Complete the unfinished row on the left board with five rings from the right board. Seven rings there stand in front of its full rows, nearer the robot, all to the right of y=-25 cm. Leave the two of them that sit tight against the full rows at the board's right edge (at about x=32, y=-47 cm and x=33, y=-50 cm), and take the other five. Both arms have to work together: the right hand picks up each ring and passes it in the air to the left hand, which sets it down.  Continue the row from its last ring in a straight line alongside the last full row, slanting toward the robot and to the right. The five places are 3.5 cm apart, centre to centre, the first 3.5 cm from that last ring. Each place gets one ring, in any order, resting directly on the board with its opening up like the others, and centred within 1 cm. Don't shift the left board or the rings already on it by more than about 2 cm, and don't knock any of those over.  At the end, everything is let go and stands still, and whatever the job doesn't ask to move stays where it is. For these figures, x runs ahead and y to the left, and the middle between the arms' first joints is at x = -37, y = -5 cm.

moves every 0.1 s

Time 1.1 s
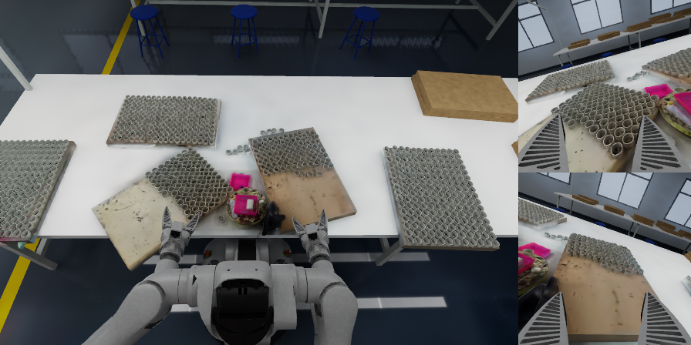C556 R562774382499540592594469515119e541732222 L429769382496537593596527493119e382707240

R502501505500500500460
R505502510499500501460
R511504523498499502460
R515504534497498503466
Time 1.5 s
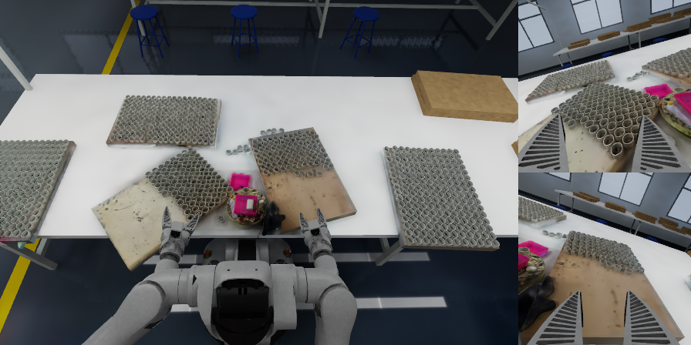C556 R565776387498543590594471516057e544742230 L429769382496537593596527493119e382707240

R521504547496498505474
R524505555496498506494
R526504559496498506500
R526504559496498506500
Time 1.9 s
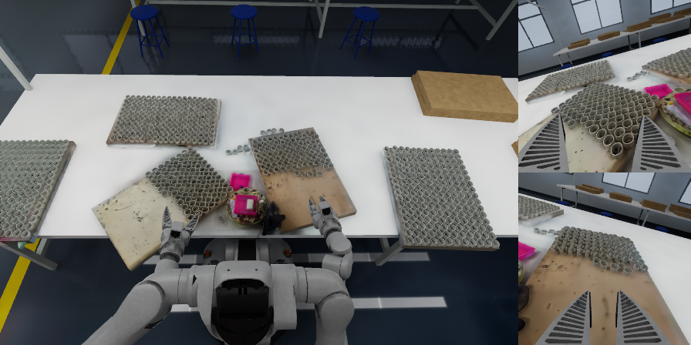C556 R574781407491550586596480521040e557765260 L429769382496537593596527493119e382707240

R527505559495498505500
R528507559495497505500
R528509558495497505500
R527511557495498505500
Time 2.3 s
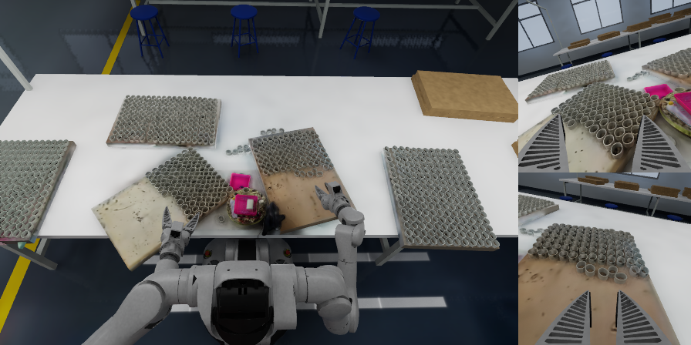C556 R584787428485556581596489526040e571770290 L429769382496537593596527493119e382707240

R523513553495498506500
R518515549495498506500
R511514540496498504500
R505513531497498503500
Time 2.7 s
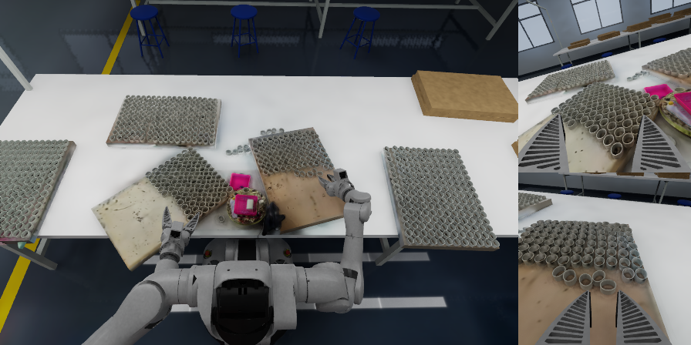C556 R590795445479561576596498528040e577766309 L429769382496537593596527493119e382707240

R501509520499499502500
R499505513
R498502506
R498500503
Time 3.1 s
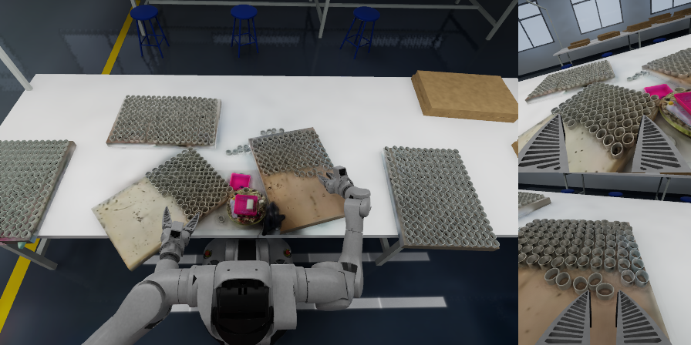C556 R591798449478562575596499529040e577765313 L429769382496537593596527493119e382707240

R498499502
R498499502
R498499502
R498499502
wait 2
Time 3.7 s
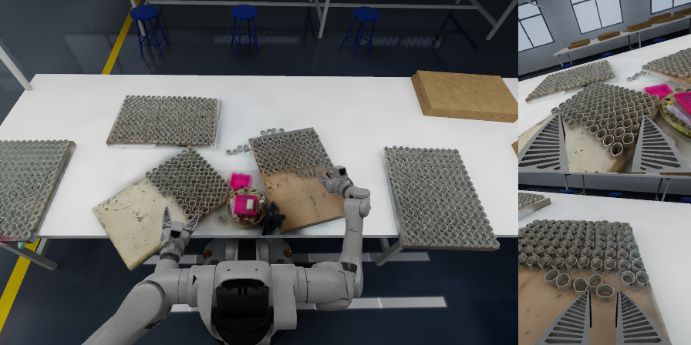C556 R590797449478561576596499529040e577765313 L429769382496537593596527493119e382707240

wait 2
R500502502 L500500500500500500495
R500504505 L500500500500500500495
R500505506 L500500500500500500494
R501505506 L500500500500500500494e507506492
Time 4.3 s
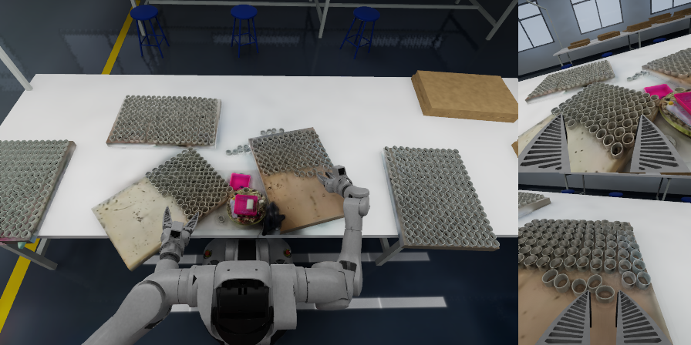C556 R590799451478561576596499529040e577765314 L429769382496537593596527493111e382707240

R500507506 L500500500500500500494e509507490
R499508507 L499499501500500500494
R499508506 L500499500500500500494
R500507505 L501500500500500500494
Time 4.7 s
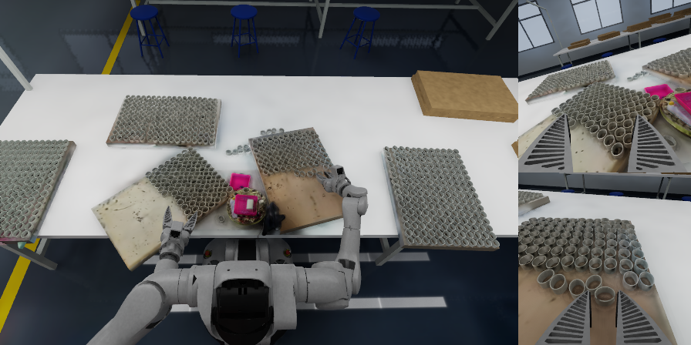C556 R589802453477561576596499529040e576765316 L429769382496537593596527493102e384709237

R500506504 L501501500500500500494
R501504503 L500500500500500500494e509507491
R502502501500500500495 L499500500500500500494e510507489
R502501500500500500495 L498499500500499500494
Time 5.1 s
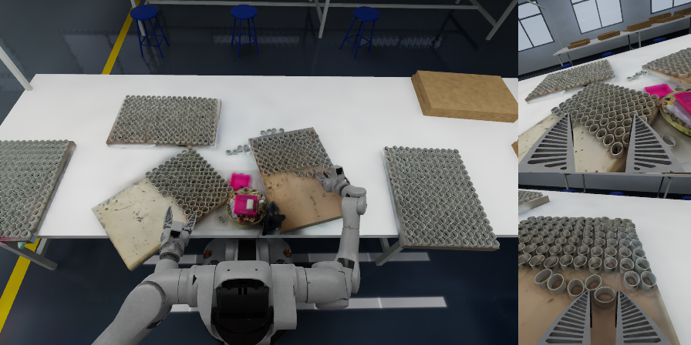C556 R589803454477561576596500529037e575765316 L429769382496537593596527494092e386710236

R501500500500500500494 L503500502500501500494
R501500500500500500494 L506502503499502500494
R501500500500500500494 L512505507497507501494
R501500500500500500494 L518506510495511502494
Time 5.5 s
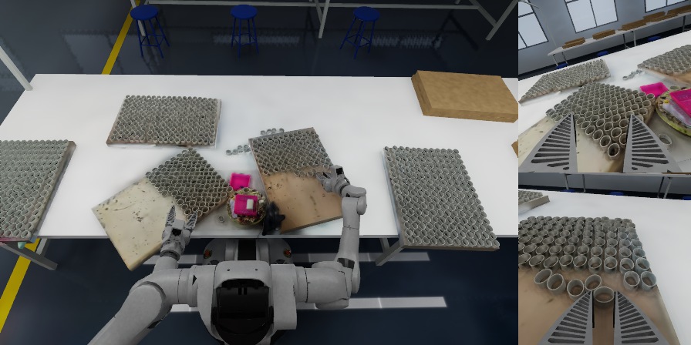C556 R589803454477561576596500529031e575765316 L432770384501539592595528487083e384711238

R501495498500500500495 L524508513493515503494e492509516
R502490497500500500495 L528508515492518503494e488511524
R500480492499497500507 L529507517493518503494
R496473487499493500500 L528509517493518504494
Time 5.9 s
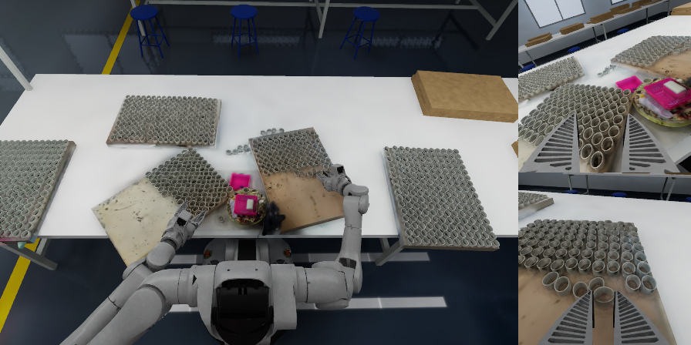C556 R588798453474561575594500533031e578764316 L443774390521549584588528462074e378713249

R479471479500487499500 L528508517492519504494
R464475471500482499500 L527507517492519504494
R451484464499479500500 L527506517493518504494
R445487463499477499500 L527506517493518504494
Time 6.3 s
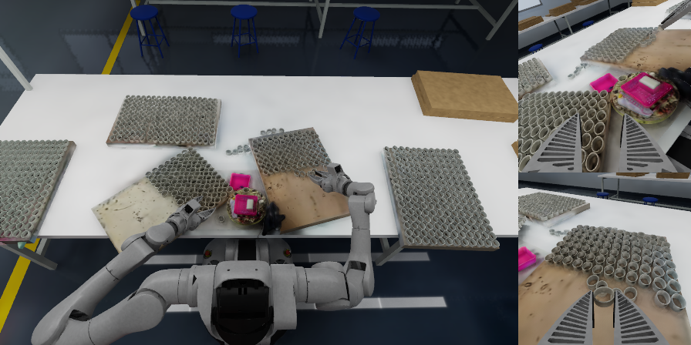C556 R572787442456561566583500556029e587761312 L455778395539560570574525438064e371710271

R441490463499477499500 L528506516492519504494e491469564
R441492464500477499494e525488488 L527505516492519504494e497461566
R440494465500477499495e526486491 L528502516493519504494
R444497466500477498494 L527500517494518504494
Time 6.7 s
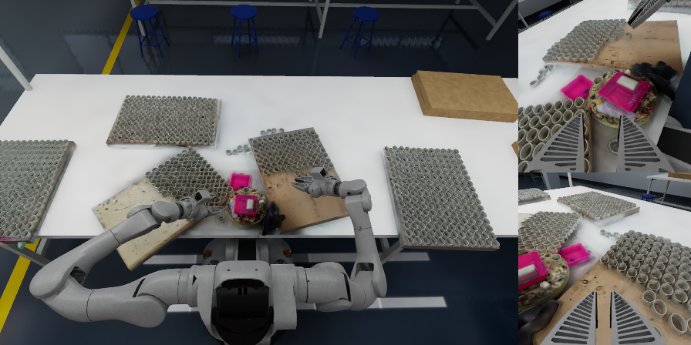C556 R548784427437561548561500579020e594758309 L467783399551570550555518418055e369696294

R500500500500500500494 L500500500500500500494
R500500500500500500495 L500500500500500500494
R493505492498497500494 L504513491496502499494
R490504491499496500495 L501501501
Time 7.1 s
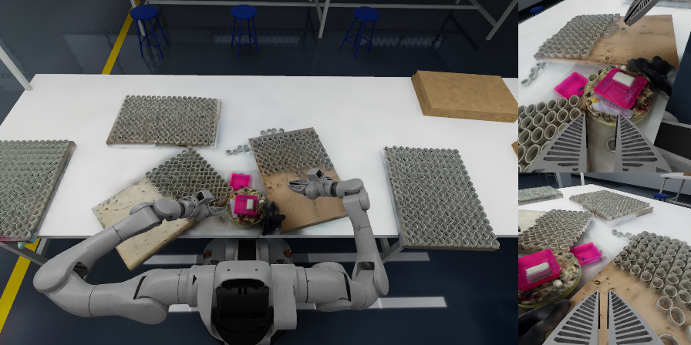C556 R545784425435561545558501582010e595757309 L467785399552571548553518417046e370697297

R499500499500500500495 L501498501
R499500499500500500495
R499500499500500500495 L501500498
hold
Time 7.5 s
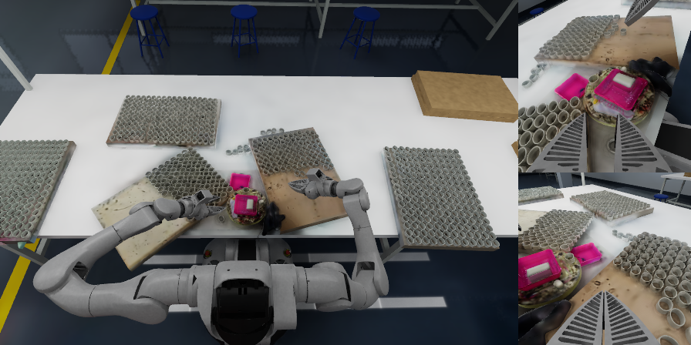C556 R545784425435561545557500582000e595757309 L467784399552571548553518417046e370697297

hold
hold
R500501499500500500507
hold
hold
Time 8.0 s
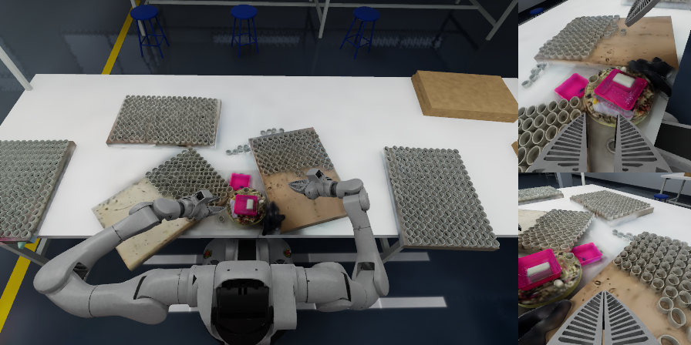C556 R545784425435561545557500582000e595757308 L467784399552571548553518417046e370698297

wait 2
R505499502500501500540
R510497503500503500540
R524502506500507500526
R534508508499510500505e512494489
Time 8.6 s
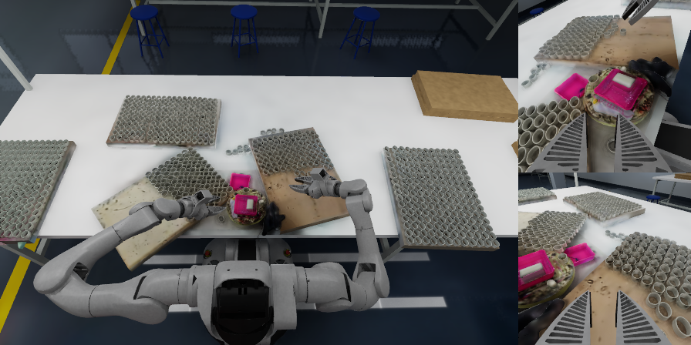C556 R551783428438560550563500578039e596757307 L467784399552571548553517417046e370698297

R538516509499511500500e511494487
R542519510499511498500
R538521511499511499500
R537523514500511500500
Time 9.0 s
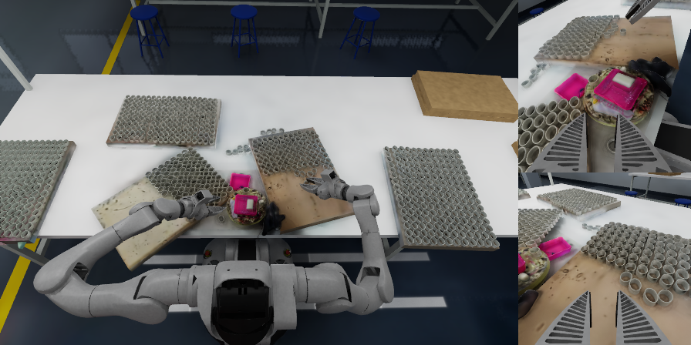C556 R566790432447561558574500567039e597757304 L467784399552571548553517417046e370698297

R530526515500511499500
R521526514500510499500
R509521510500506500500
R502515507500503500500
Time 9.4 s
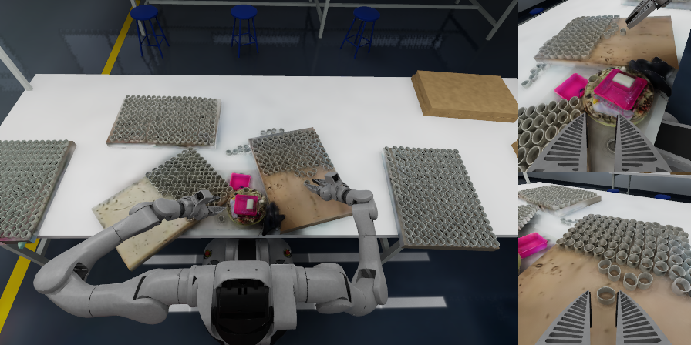C556 R573798437454561564581500558039e594760303 L467784399552571548553517417046e370698297

R500507504
R500501503
R501500503
R502500502
R501500502
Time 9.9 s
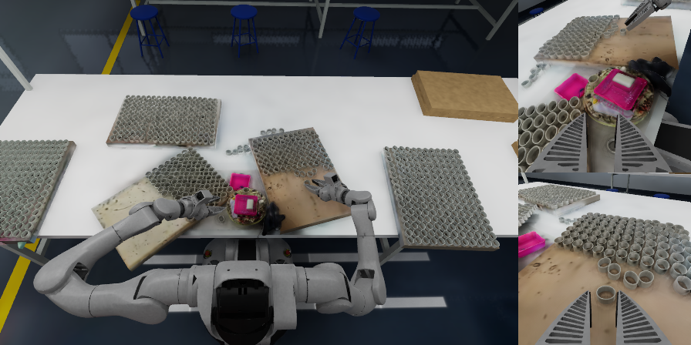C556 R573799437454561564582500558039e593760303 L467784399552571548553517417046e370698297

R501500502
hold
hold
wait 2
R499504504500502500500
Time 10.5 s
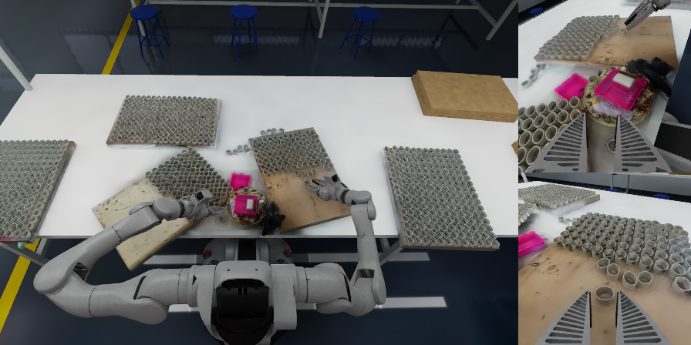C556 R573800438455561565582499558039e592760303 L467784399552571548553517417046e370698297

R497508507500504500500
R496509506499503500500
R496508505 Le499519498
R499505504 Le499524497
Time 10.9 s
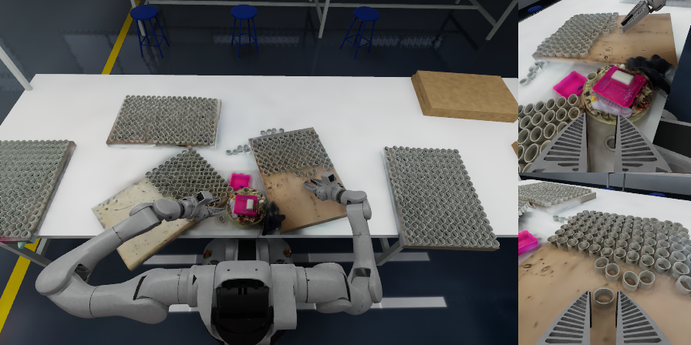C556 R571803441457562566583500555039e590762304 L467785398552571547552517417046e369701296

R499504502 L502495504
R499501501500501500495 L502499502
R500501501500500500495 L503501501e501521502
R500501500500500500494 L505501503498502501500e502523508
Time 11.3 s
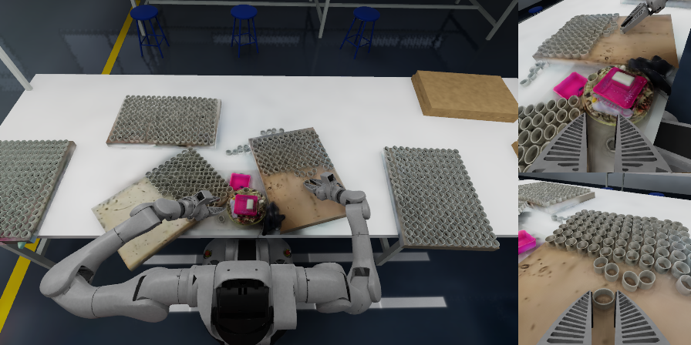C556 R571804441457562566584500555034e590762305 L468786398552572546552516416046e369705297

R500501499500500500494 L508497507498504500500
R500500499500500500494 L507491515500506501500
R500500499500500500494 L507494516500507502500e504512523
R501496498500500500495 L508491518500507502500e506519525
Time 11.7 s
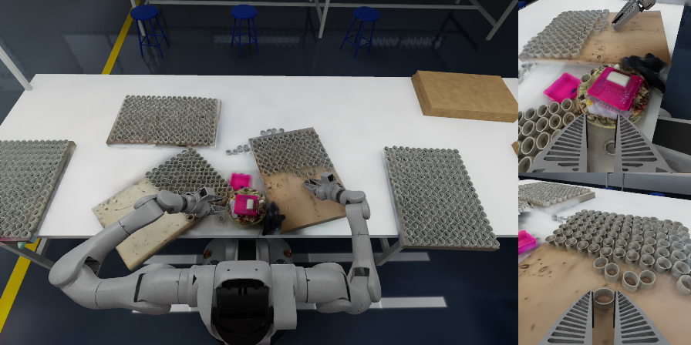C556 R571803441457561566584499555032e590762305 L470787400555574539544514411046e370708304

R501491497500500500495 L513491516499506500500
R500482492499497500507 L514491515499507500500
R498474488499494501500 L514492513499507501500
R482470481500488501500 L514491513499507501500
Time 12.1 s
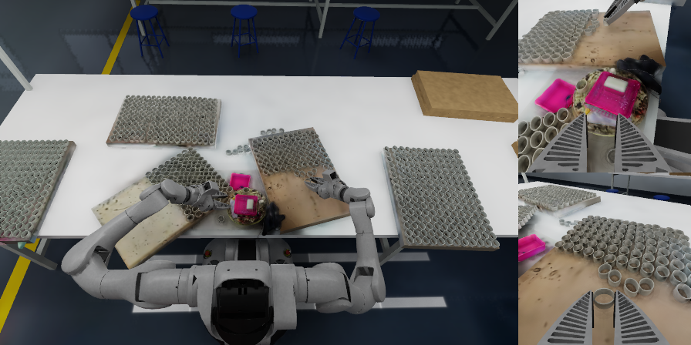C556 R570795438453561563580500560032e593759305 L475786403557576530536510407046e373712314

R466471475500483500500 L516493511499507501500
R453477470499480500500 L516494509499507501500
R446482469499479500500 L517494507499508501500
R442483471500479500500 L517495506498508501500
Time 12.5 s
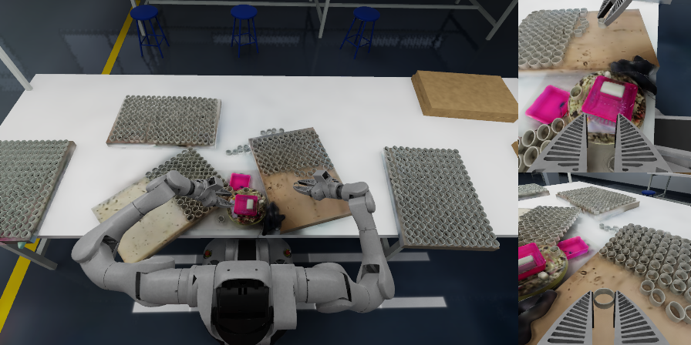C556 R551788426438562548561501579032e599755306 L479787404559578522527507404046e376713322

R442484473501479500500 L519494506499508501500
R440486475501479501500e513486513 L519494506499508501500
R440487476501479501500e513484518 L519495504498508501500
R445488480502480499500 L519495504498508502500
